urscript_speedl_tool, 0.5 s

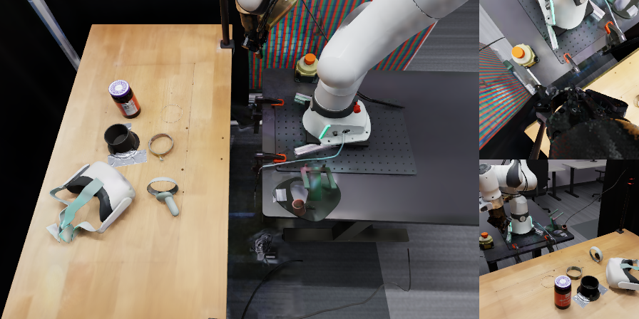R 59 736 755, 16 98 -12, -61 0 -79, 0. Camera 904, -1 89 45, 100 1 0

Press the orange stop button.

speedl(in_tool([0.024, -0.111, 0.025, -0.07, 0.07, 0.31]), a=5)
rq_move(255)
